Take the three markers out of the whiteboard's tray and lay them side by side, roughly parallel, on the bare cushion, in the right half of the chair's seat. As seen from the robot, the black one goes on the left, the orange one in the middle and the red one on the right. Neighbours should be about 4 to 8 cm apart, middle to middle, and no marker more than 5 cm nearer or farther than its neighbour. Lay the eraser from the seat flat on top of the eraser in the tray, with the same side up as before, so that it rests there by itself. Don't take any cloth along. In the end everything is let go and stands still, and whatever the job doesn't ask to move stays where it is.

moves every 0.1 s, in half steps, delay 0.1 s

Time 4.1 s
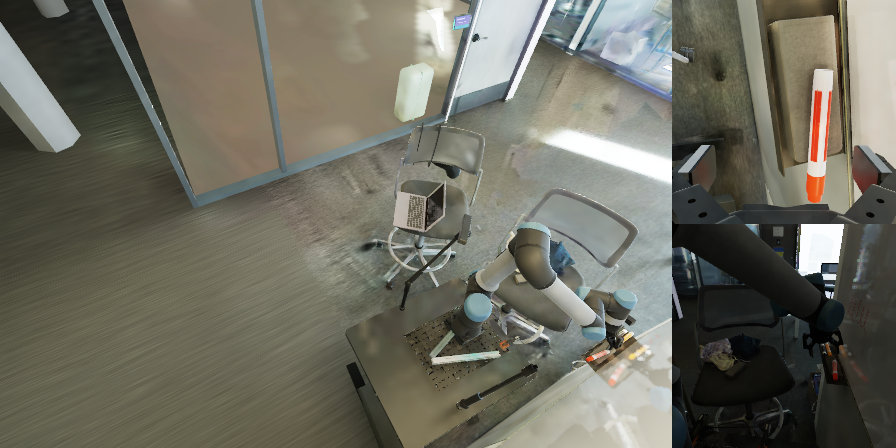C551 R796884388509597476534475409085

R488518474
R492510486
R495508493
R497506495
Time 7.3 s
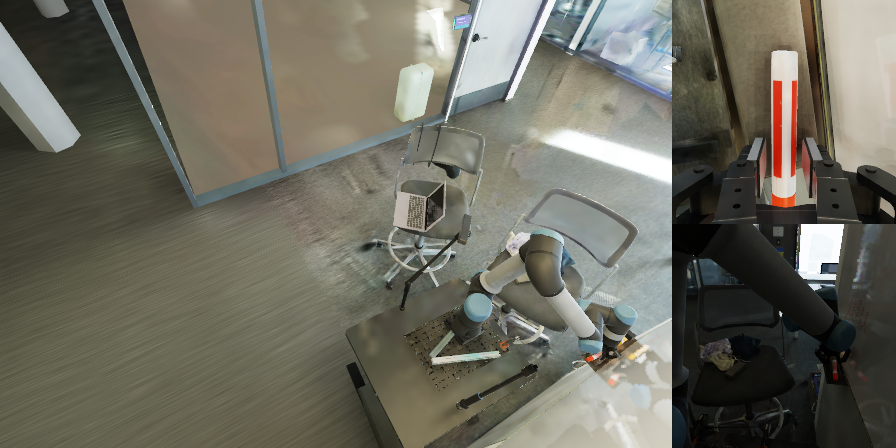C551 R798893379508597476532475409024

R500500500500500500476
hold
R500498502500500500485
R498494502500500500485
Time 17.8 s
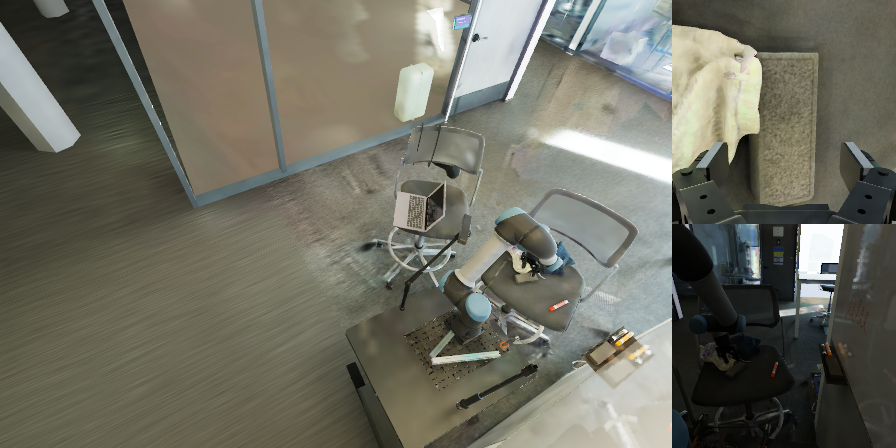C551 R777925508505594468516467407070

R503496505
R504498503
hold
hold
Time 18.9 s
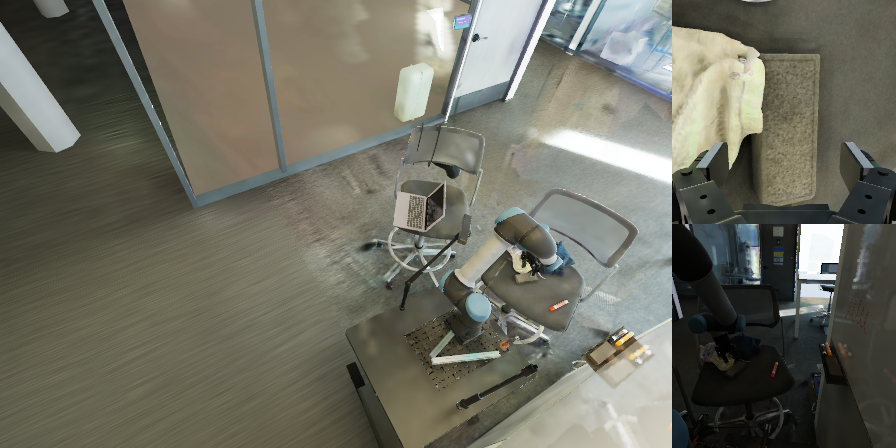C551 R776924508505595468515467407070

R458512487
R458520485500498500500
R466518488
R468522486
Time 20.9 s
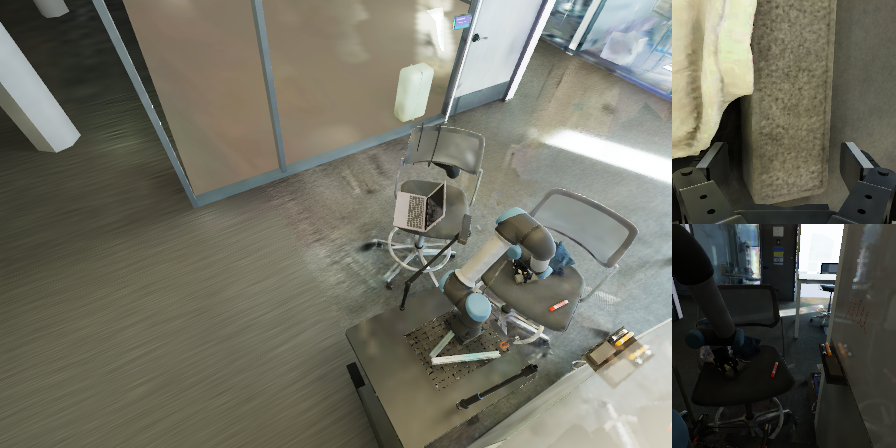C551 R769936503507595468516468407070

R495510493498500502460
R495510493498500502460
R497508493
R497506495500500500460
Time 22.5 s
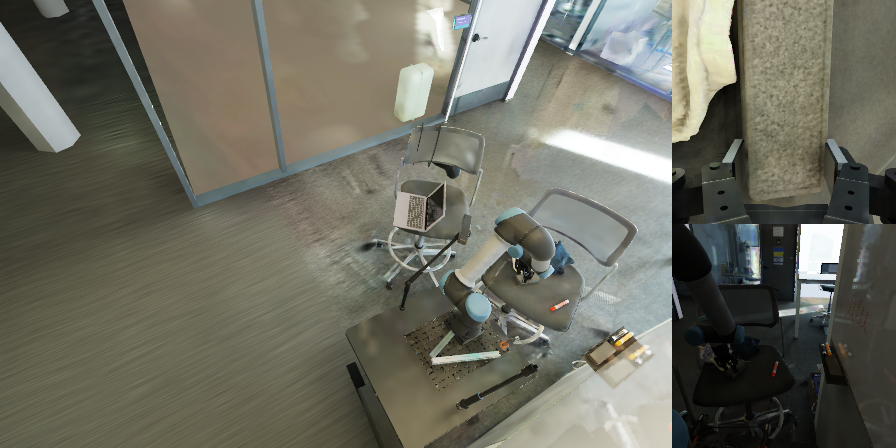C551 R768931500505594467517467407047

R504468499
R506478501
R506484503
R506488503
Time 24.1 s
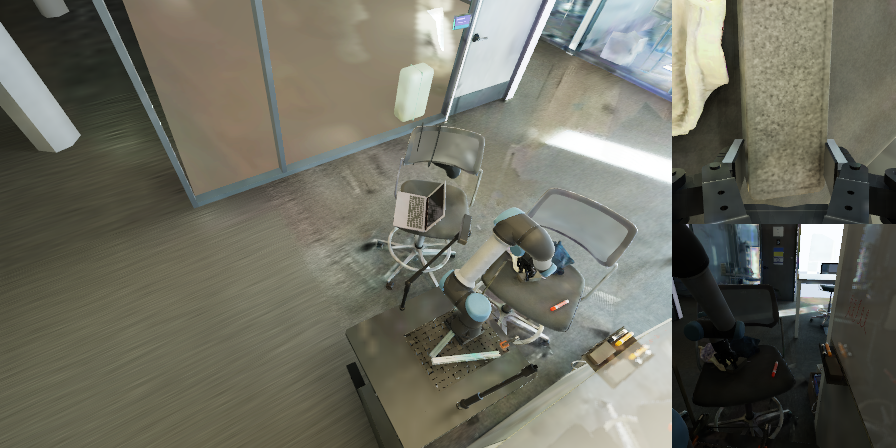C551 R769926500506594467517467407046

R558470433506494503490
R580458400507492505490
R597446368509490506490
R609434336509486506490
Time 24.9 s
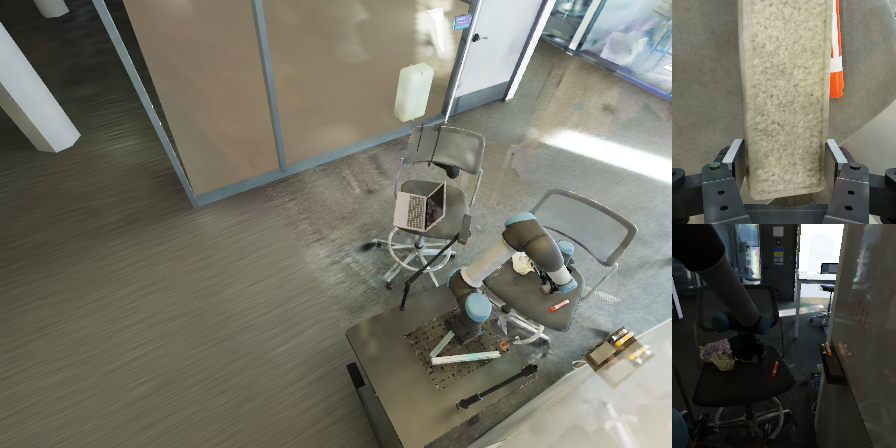C551 R791913468505596474526474407047

R567424286506484501490
R562414257506482499490
R544432303504486501490
R532428288502484498490
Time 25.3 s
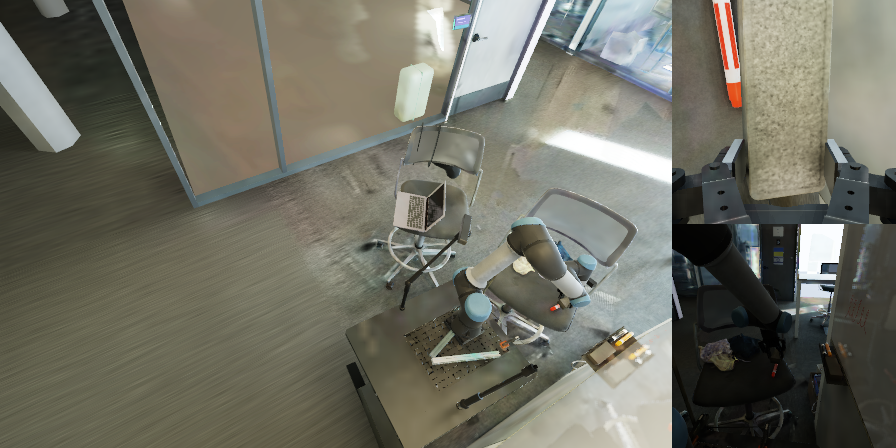C551 R800904443506597477532476408047

R517426280500484498490
R508418262498482498490
R500436311498486498490
R489436312498486498490
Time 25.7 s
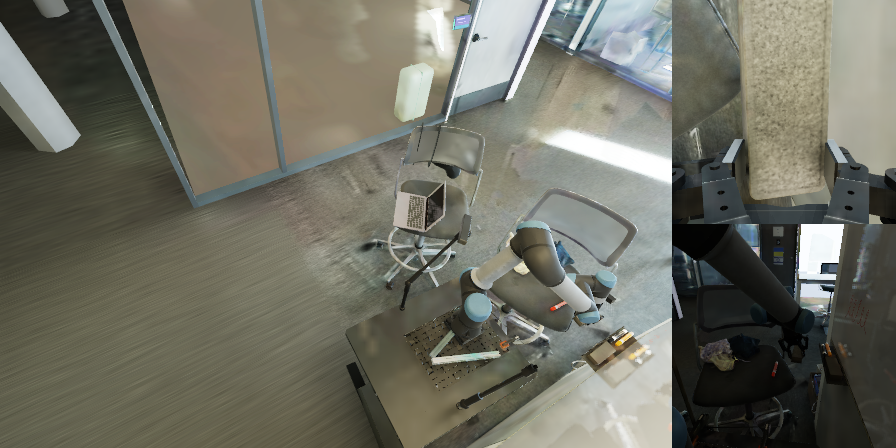C551 R802895417509597478538476411047

R480438318496486497490
R472438321496486497490
R468442332494486497490
R467450359496488499490
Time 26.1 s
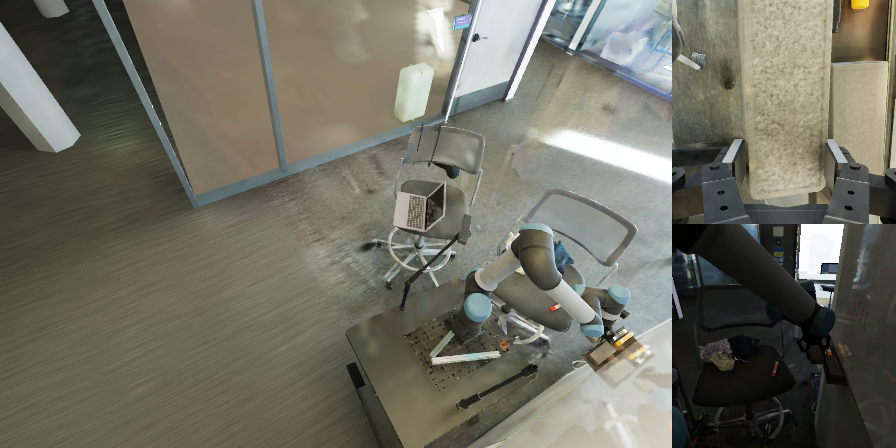C551 R800888395511597477543475413047

R471464394496492499490
R479478432498494500490
R486488461
R491494480
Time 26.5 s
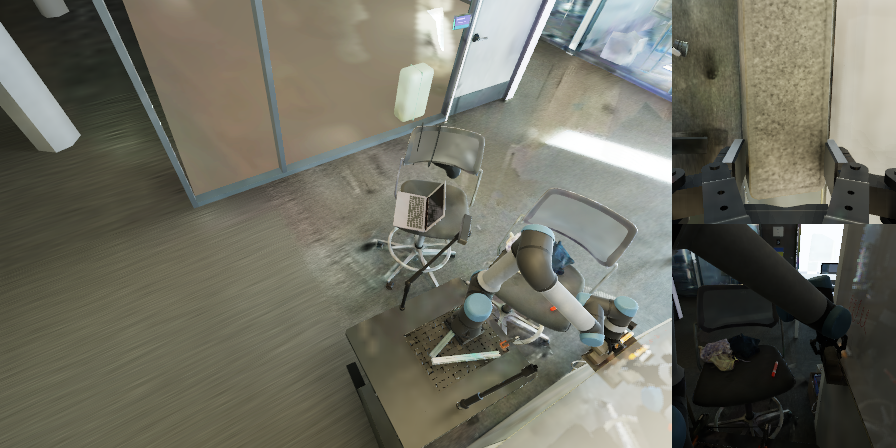C551 R798883383513596476546473415047

R495498493
R496500497
hold
hold
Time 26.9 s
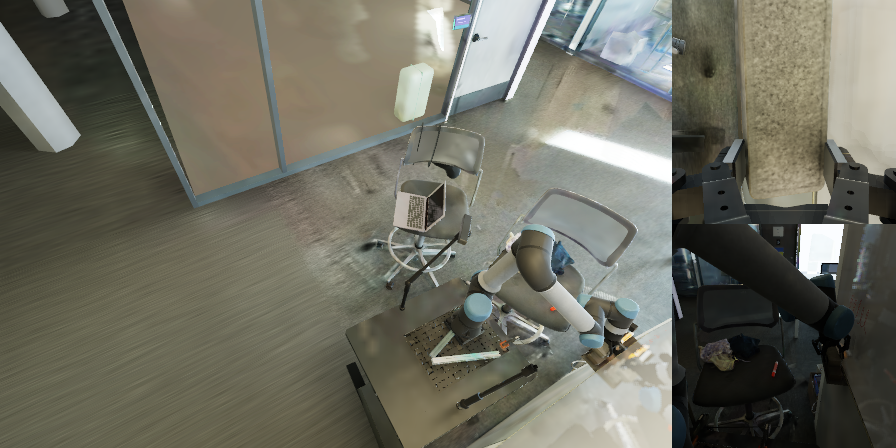C551 R797883382513596476546473415046

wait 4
R502508498
R503518496
R505526495
R505534493
R506538491
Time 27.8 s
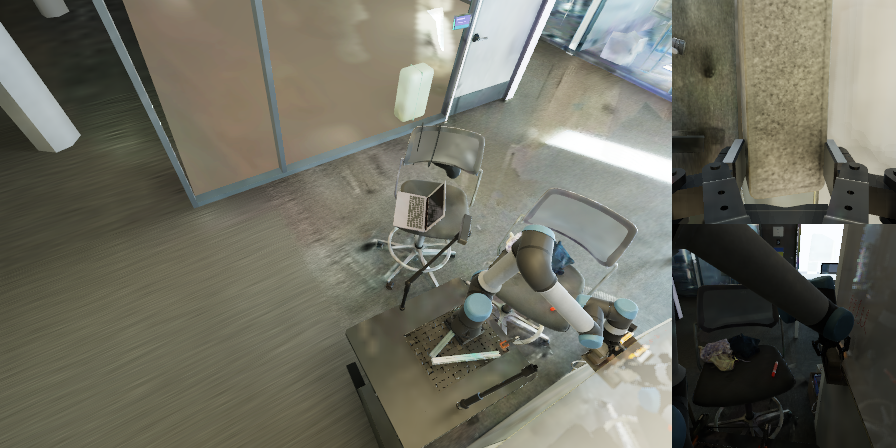C551 R797885382513596476546473415046

R504540489
R504538490
R504534490
R503528492
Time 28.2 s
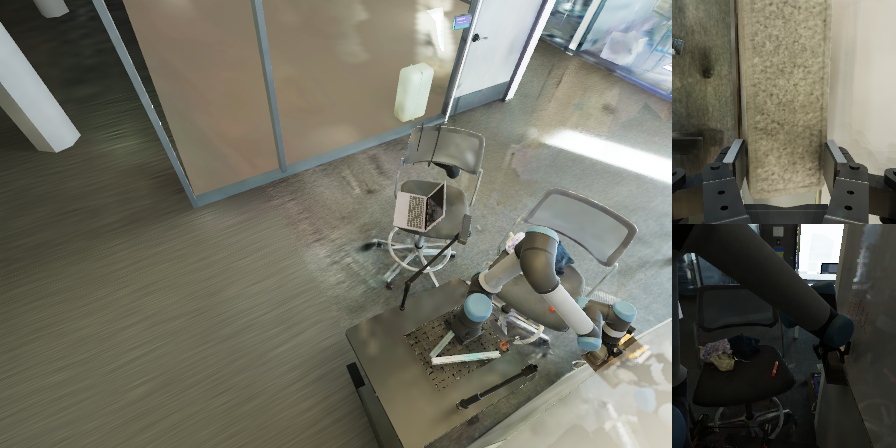C551 R798888381513596476546473415046

R503524494
R501520496
R501516496
R500512498
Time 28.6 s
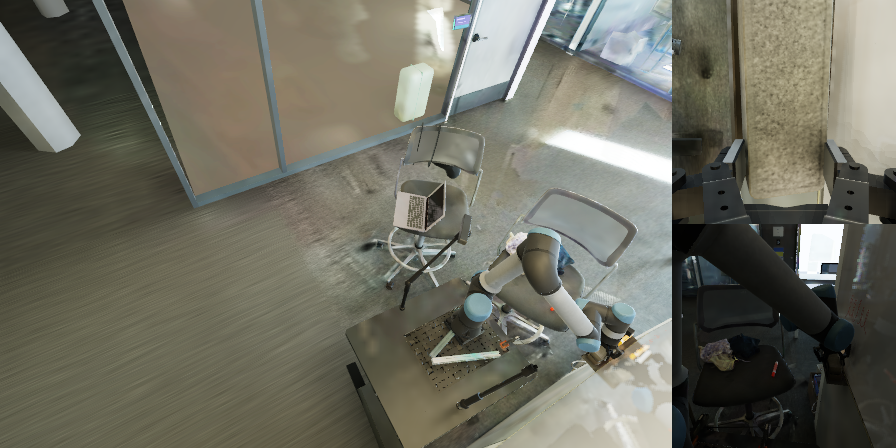C551 R798891380513596476546473415046

R500510498
R500508498
R498508498
R498506500500500502514
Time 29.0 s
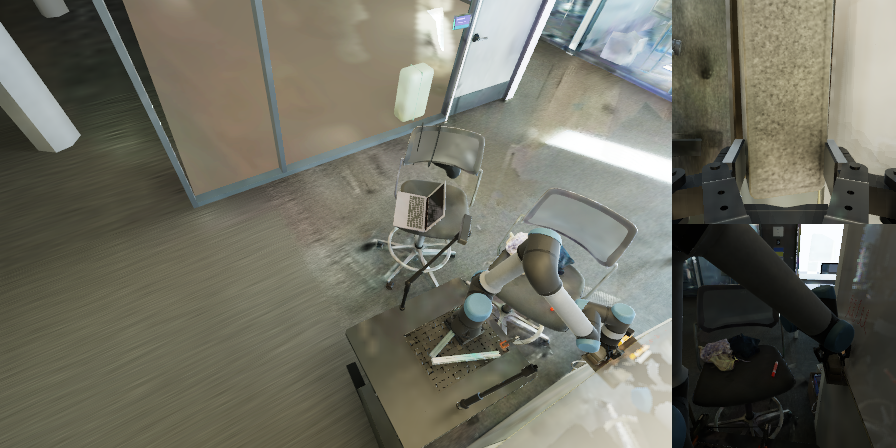C551 R798891380513596476546473415046

R498506502500500502511
R497504504500500502511
R497504504500500500511
R497500504500500500506
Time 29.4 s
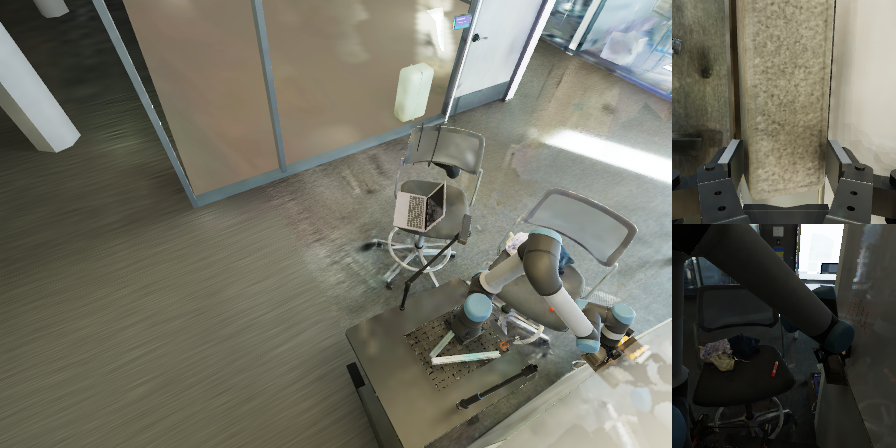C551 R798892380513596476546473415057

R497496504
R499488506
R499480508
R499472508
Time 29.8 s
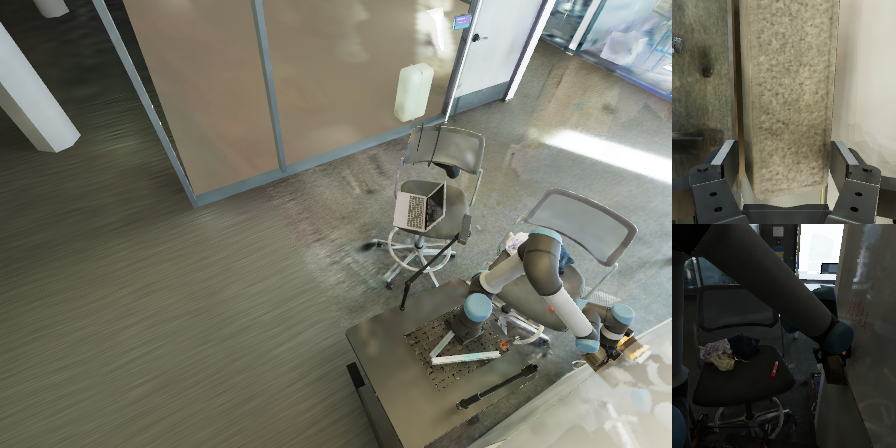C551 R798892380513596476546473415057

R498466510
R495464515
R494464521
R492466525
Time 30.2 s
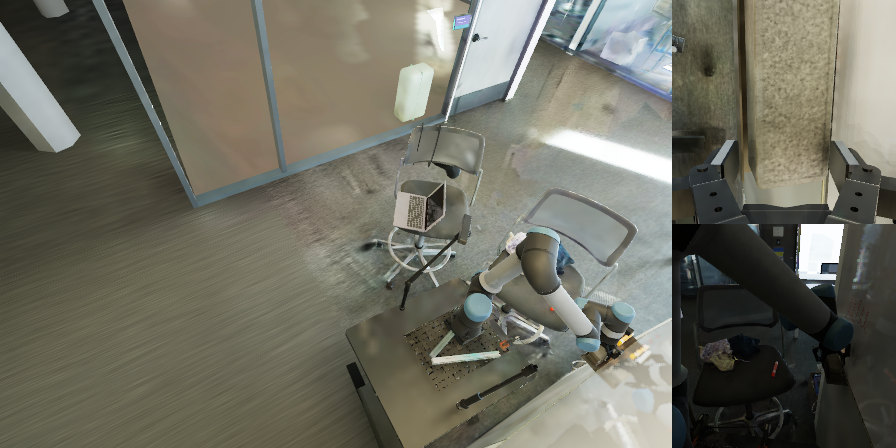C551 R797889381512596477546474415057

R489468529
R487470530
R486470532
R489476527
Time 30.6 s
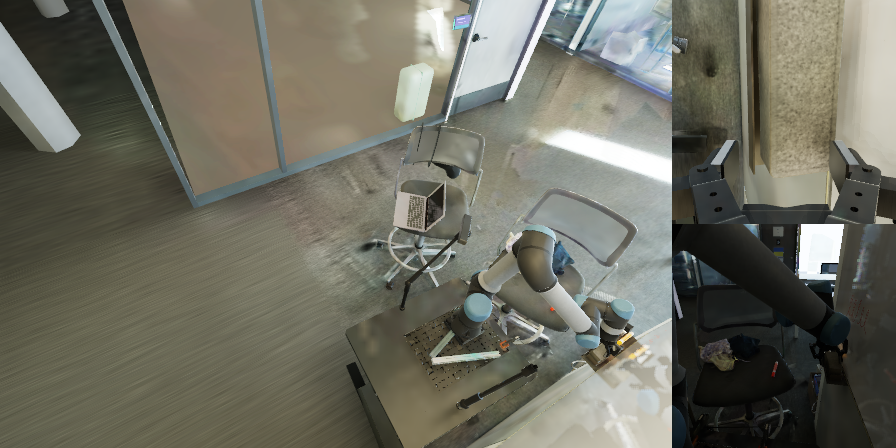C551 R795886384513596476546473415057

R493482519
R496486513
R498490510
R499492506
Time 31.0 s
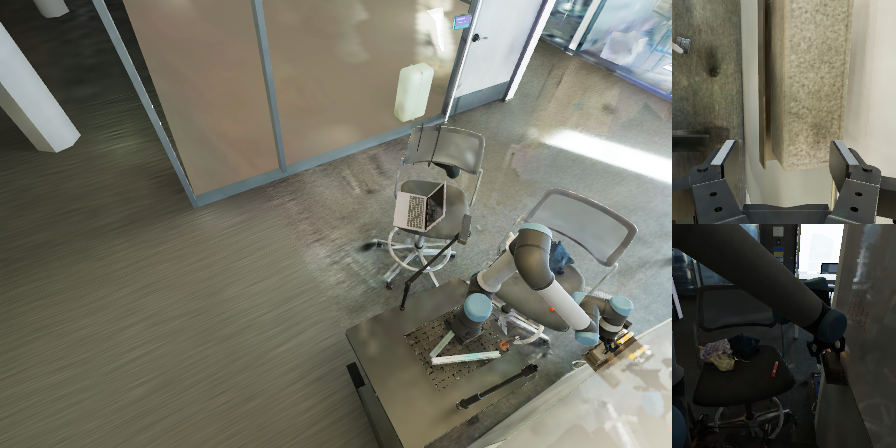C551 R794885386513596476546473415057

R501492506
R501492504
R499494504
R500496502
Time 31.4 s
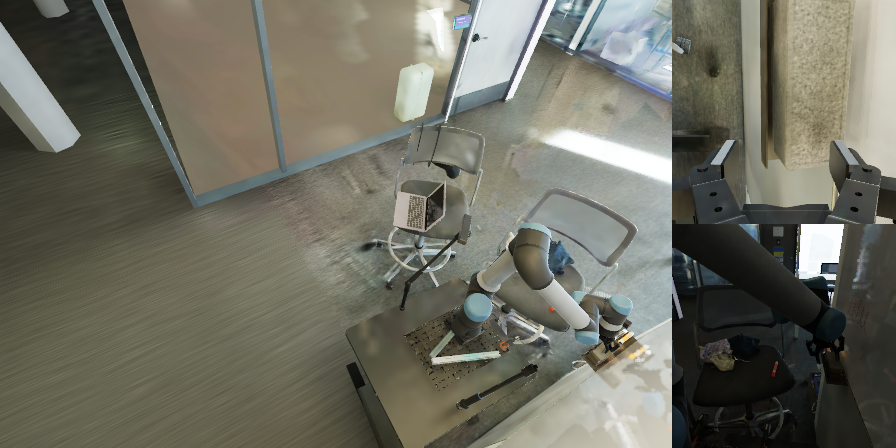C551 R794884387513596476546473415057

hold
hold
hold
hold
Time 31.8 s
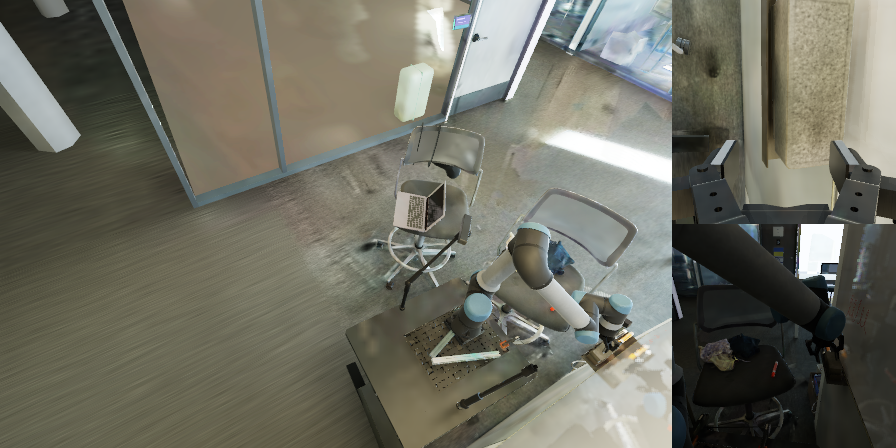C551 R794884387513596476546473415057

hold
R516502501
R554500507
R612498521498500500500
R673500542496500499500
R728508569494500499500
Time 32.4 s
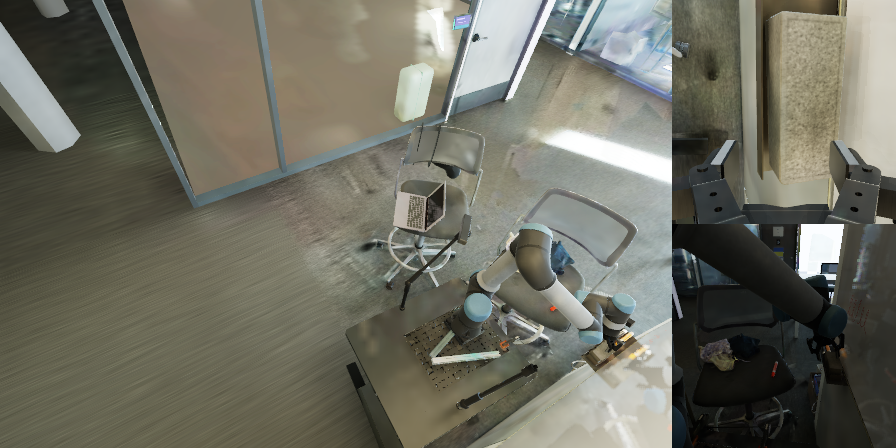C551 R802883388513596476546472415057

R692510563
R712522589494500497500
R716534612494500497500
R719544633493500495500
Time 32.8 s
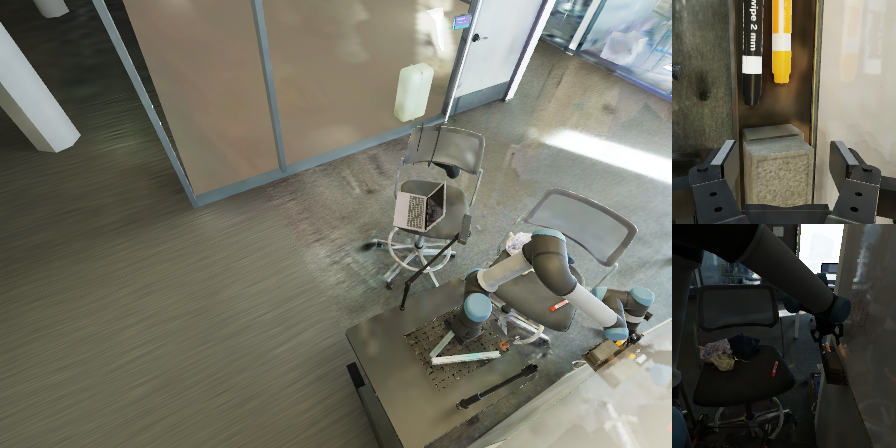C551 R828884397514595473546470416057

R670540610494500497500
R648542608
R609536586496500497500
R575526561
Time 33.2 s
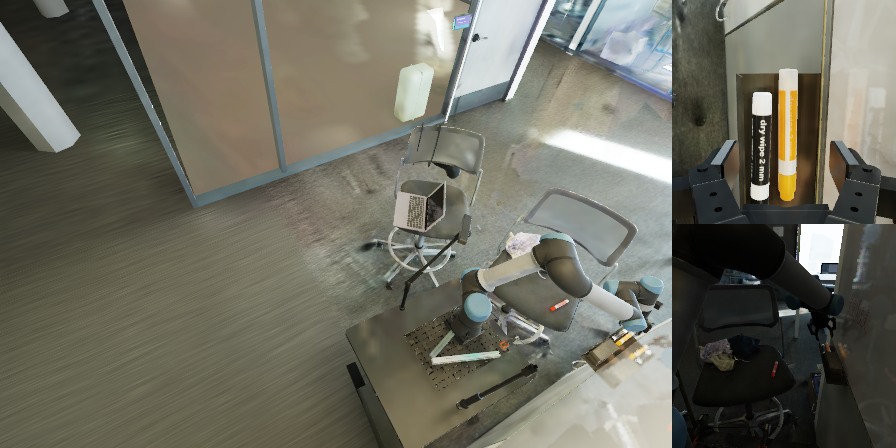C551 R849889410515595471545467417057

R546518538
R525512520
R512508510
R507506505
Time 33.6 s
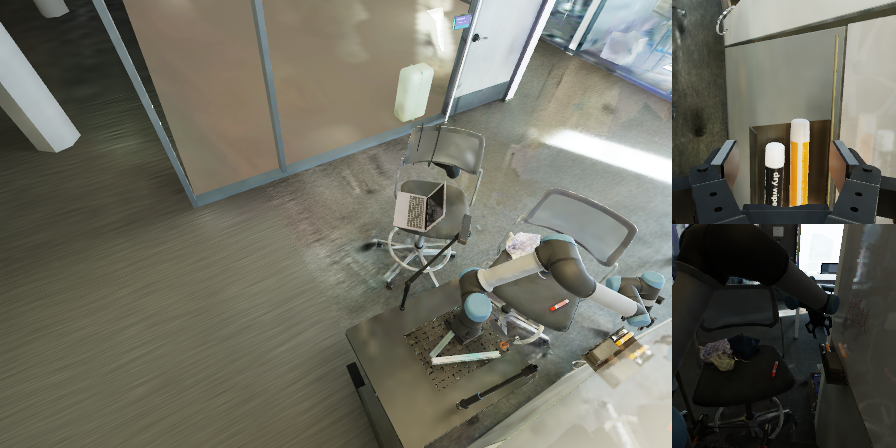C551 R854891415516594471545467417057

R504506503
hold
hold
hold
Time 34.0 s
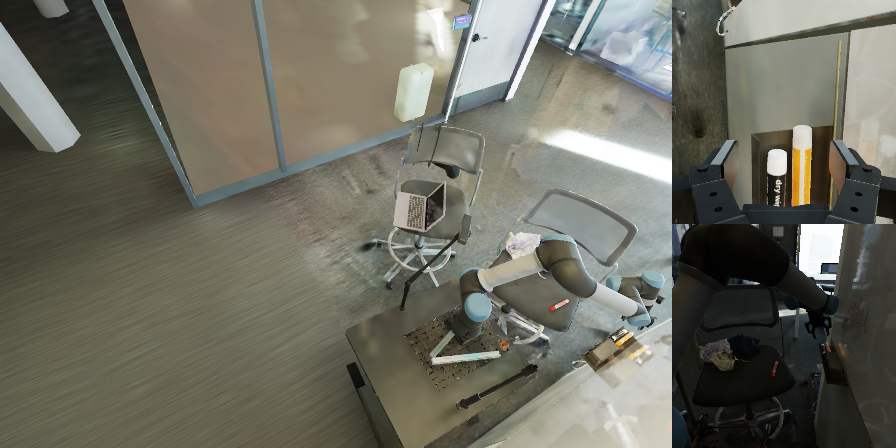C551 R855891415516594471545467417057

hold
hold
R503504492500500500464
R507510485500500500464
R510516479500500500464
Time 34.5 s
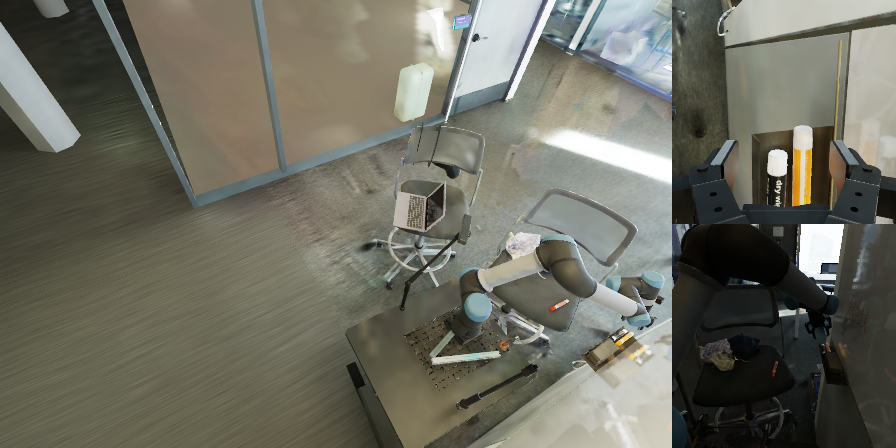C551 R855892415516594471545467417056

R515518474
R515520470500500500478
R518522468500500498492
R515522474
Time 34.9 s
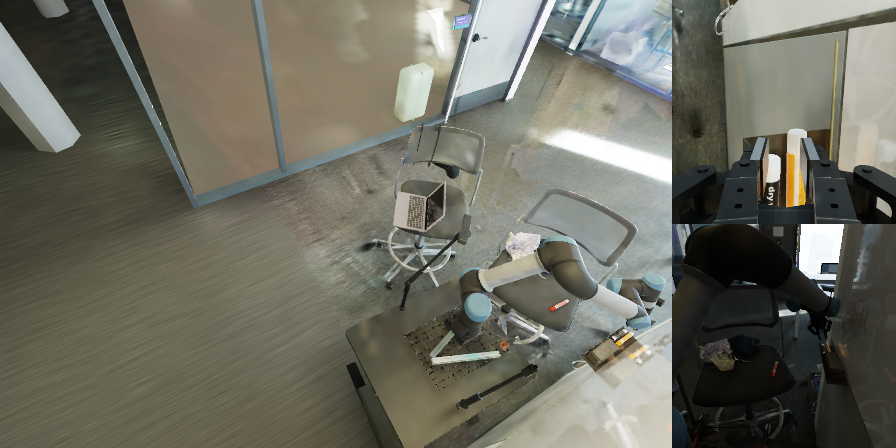C551 R856894413516594470545467417021

R512520478
R509522483
R509522485
R506524487
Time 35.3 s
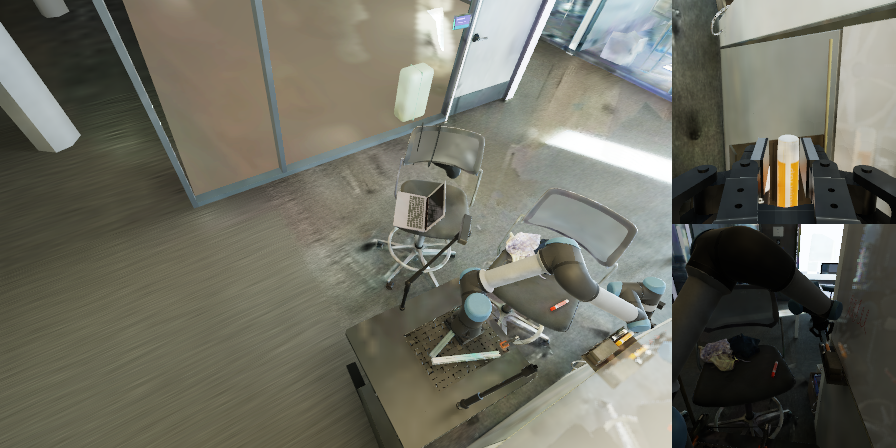C551 R857897411516594471545466417021

R506524487
R506520489
R504518489
R504514490
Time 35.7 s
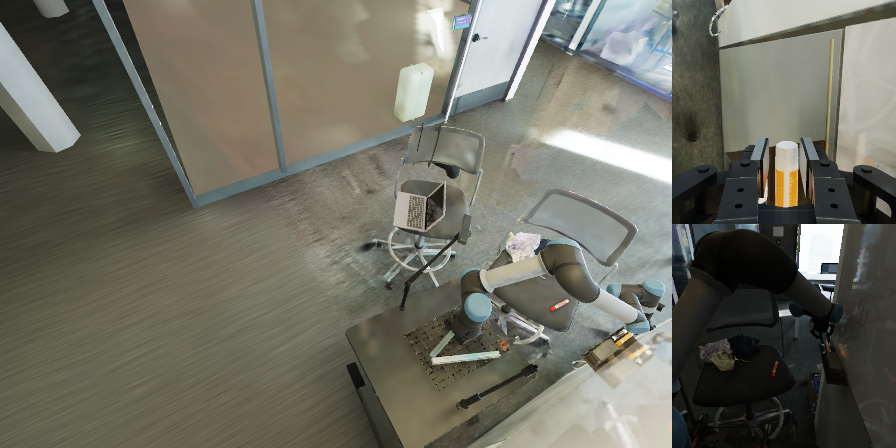C551 R858899410516594471545466417021

R501510492
R501508494
R501506494
R501504494
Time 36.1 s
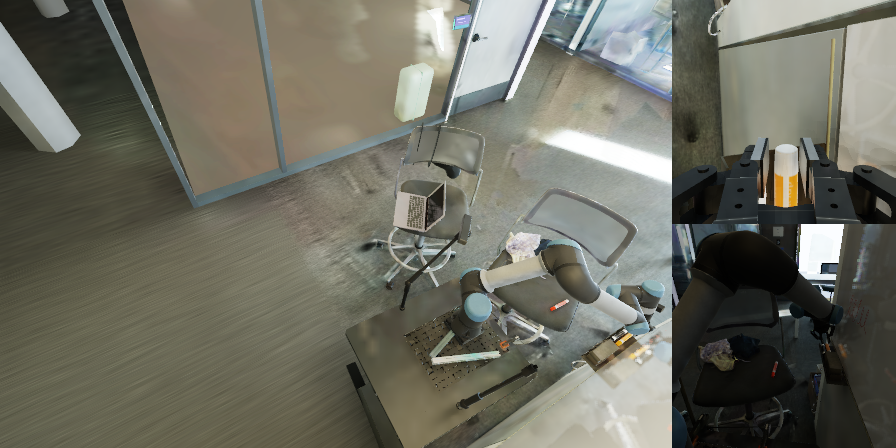C551 R858900409517594471545466417021

R501504494
R501502496
R499502496
R499502496500502500479
R499502496500502500479
R499502496500502502479
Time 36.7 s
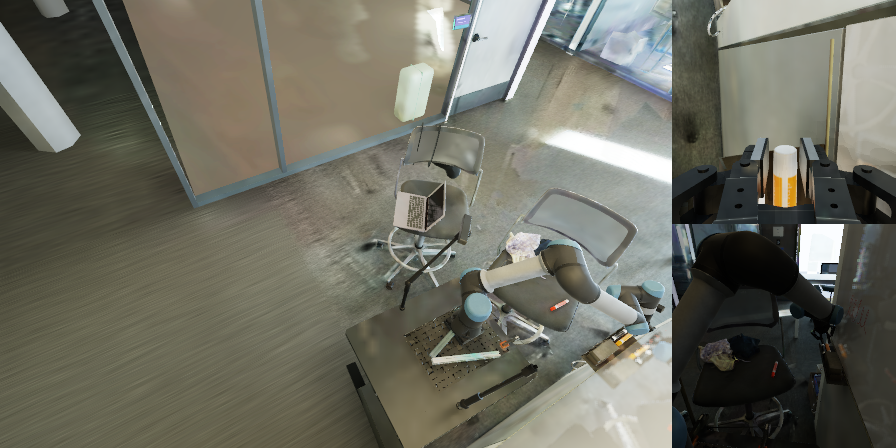C551 R858900409517594471545466417020

R499504496
R498500498500500502485
R498496500500500500485
R498490502500500500485
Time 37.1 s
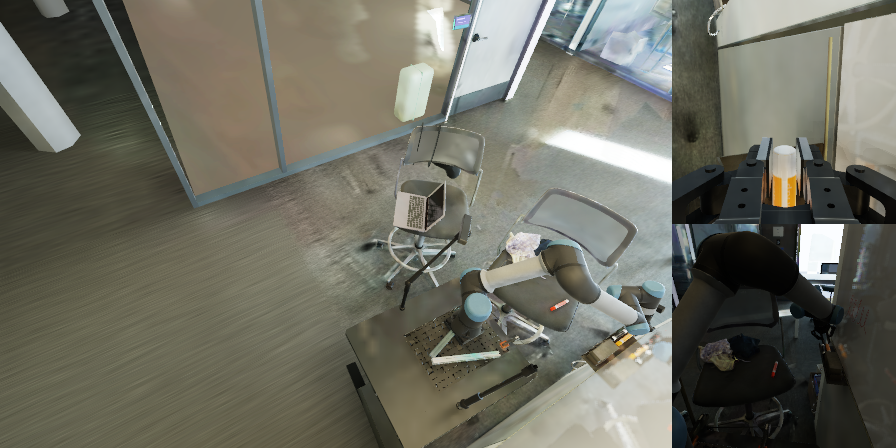C551 R858900409516594470545466417015

R497482504
R497474506
R497468506
R496460510
R496452513
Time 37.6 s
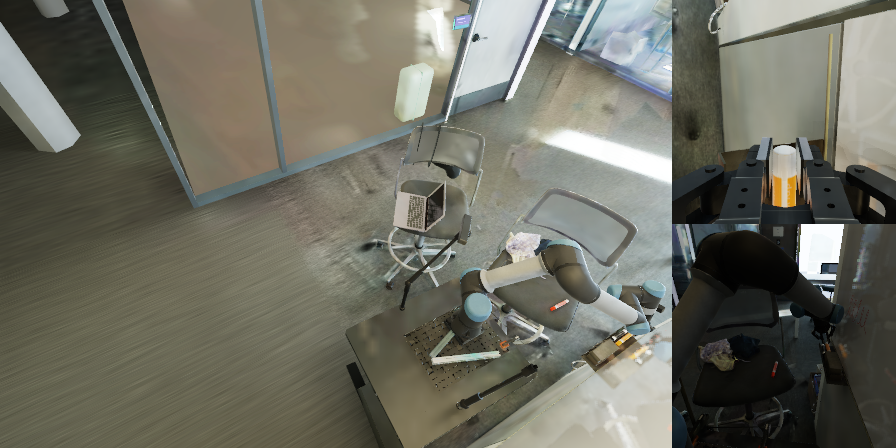C551 R857899409515594471545467417015

R495448517
R494446521
R494444523
R494444525
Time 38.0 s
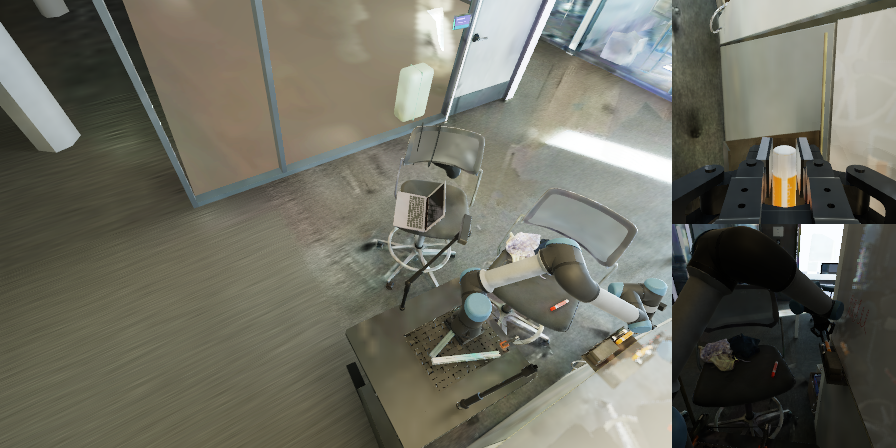C551 R856895410515594471544467417015

R496454522
R499462516
R502472513
R502478511
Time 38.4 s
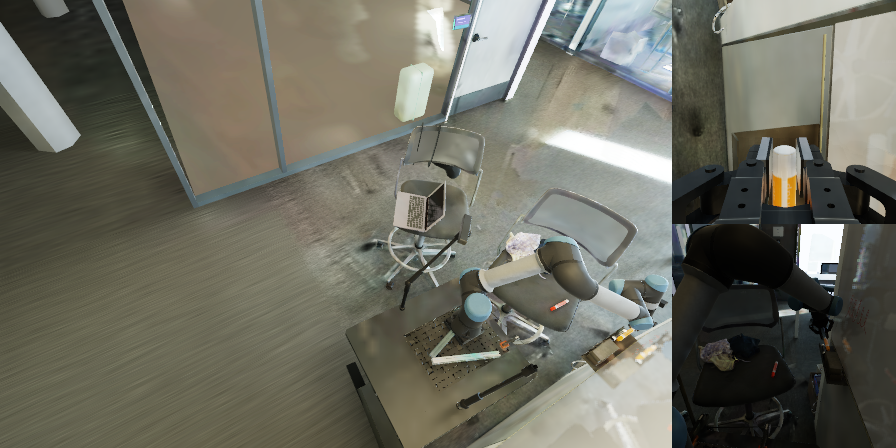C551 R856892412515594471544467417015

R503480509
R503482509
R503484507
R503488507
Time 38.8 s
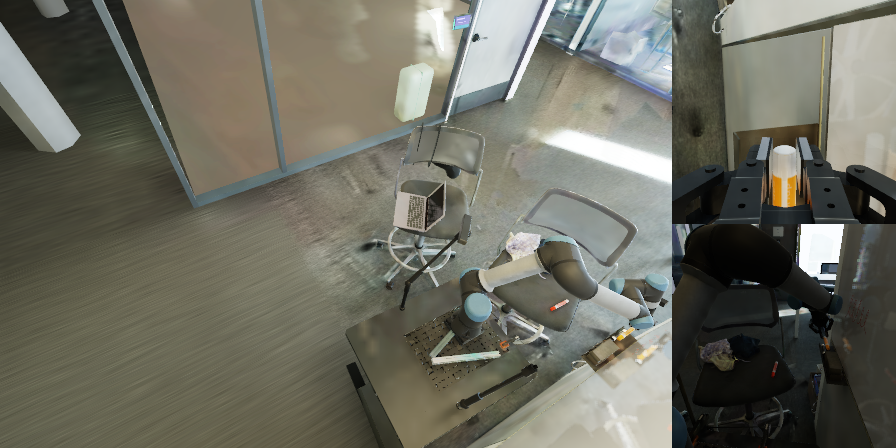C551 R856890412516594471544467417015

R501492504
hold
hold
hold
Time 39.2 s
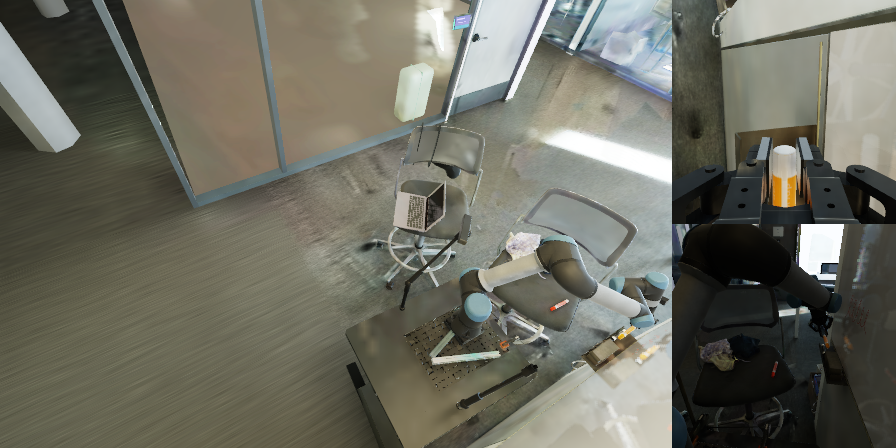C551 R856889413516594470545466417015

R498504498
R498504498
R498504498
R500504498
R500504498
R500504498
R500504498
R492524533504500501490
R467576622508502501490
R421642736514506500490
R424632722514504500490
R435606678510504502490
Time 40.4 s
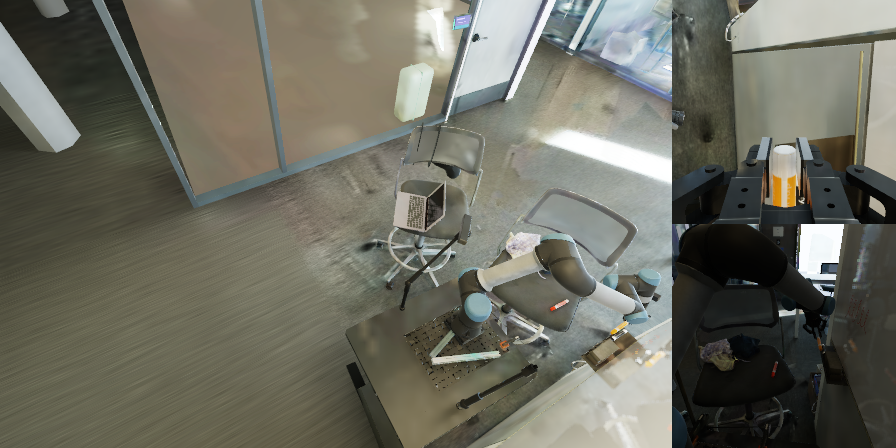C551 R852898429516595474543469415015

R390636729514506502490
R409606677510504502490
R352644740513506504490
R376614690510504504490
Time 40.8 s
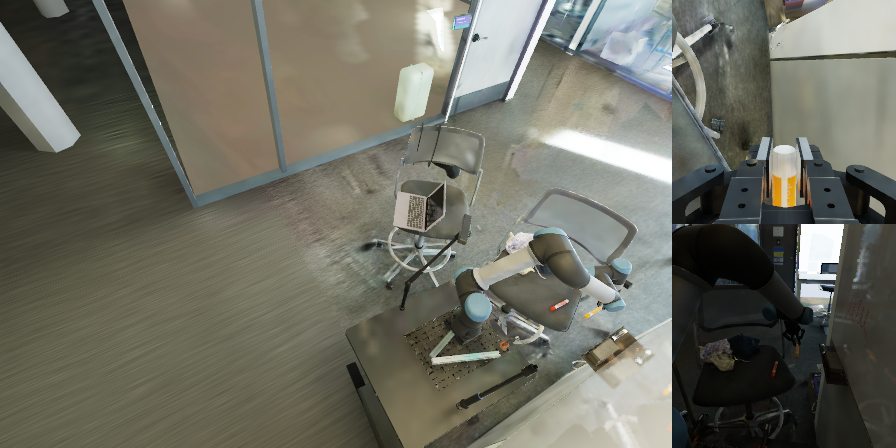C551 R841912452515596478541473413015

R343628709511506506490
R377596653507504505490
R384584632507504505490
R418558588506502503490
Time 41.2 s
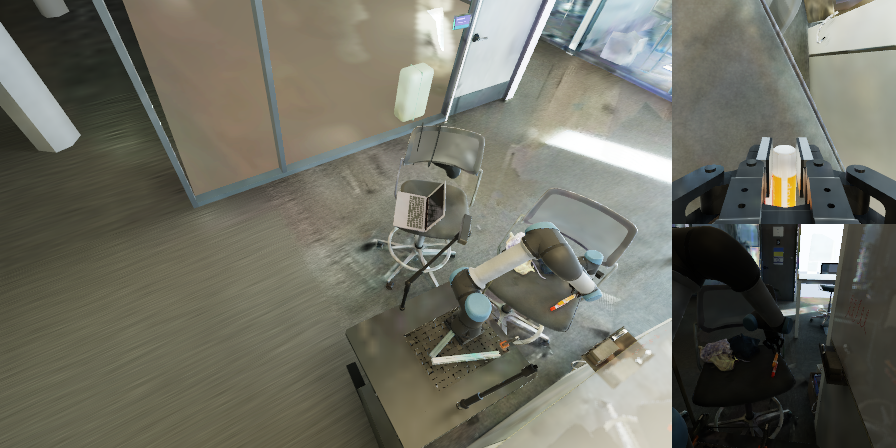C551 R825925475513597481540478411015

R446538556
R466524531
R481514517
R488510510
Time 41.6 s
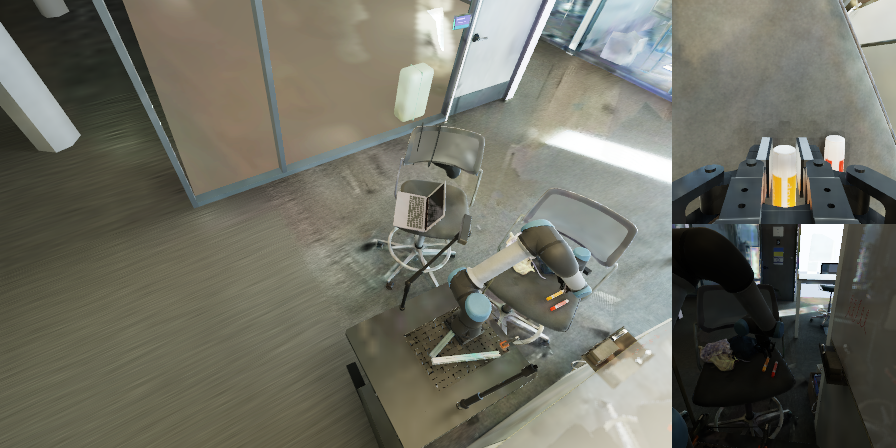C551 R819929481512598483539479410015

R493506507
R497504504
hold
hold
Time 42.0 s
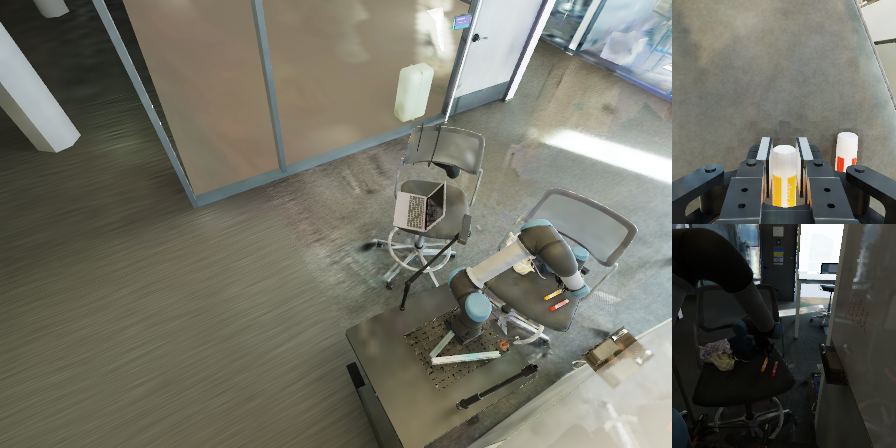C551 R818930482512598483540480411015

R503498496
R503498496
R503496496
R502496498
R502498498
R502498498
R502498498
R503506496
R503516496
R503524496
R503532496
R502528498
